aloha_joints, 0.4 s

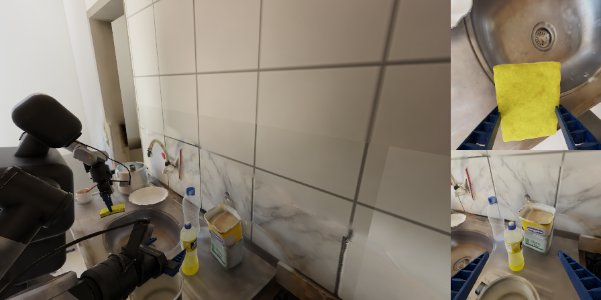R joints 39 -27 -64 -124 57 -67 31, 241 -409 255, 89 38 -27, 39 -92 -3, 101. L joints -54 97 -68 -132 -83 -46 -116, 250 211 82, 6 -37 -93, -30 -89 34, 69. Camera 16 -883 698, 66 69 -30, 73 -69 0
[-0.951, 1.699, -1.186, -2.306, -1.446, -0.795, -2.030, 0.68, 0.683, -0.474, -1.109, -2.157, 0.986, -1.177, 0.545, 1.00]

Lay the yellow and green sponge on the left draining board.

[-0.690, 1.998, -1.277, -2.235, -1.469, -0.606, -1.962, 0.27, 0.683, -0.474, -1.109, -2.157, 0.986, -1.177, 0.545, 1.00]
